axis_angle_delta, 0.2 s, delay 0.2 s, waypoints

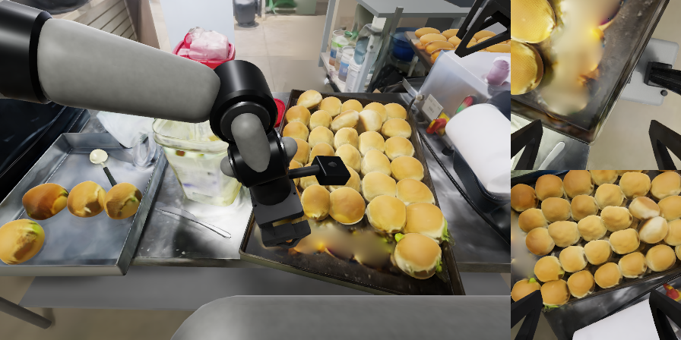R 523 -293 348, 21 36 -91, 87 -50 0, 89. L 305 15 133, 5 -26 -96, -98 -18 0, 88. Base. Camera 65 61 500, 70 0 -71, 0 -100 0

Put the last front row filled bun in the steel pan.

right position: 0.0 0.0 0.1; rotation: -0.01 0.55 -0.83 0.4
left position: 0.0 -6.0 0.0; rotation: -0.31 0.34 0.89 2.3; gripper: 8.9
base: 0.0 0.0 0.0
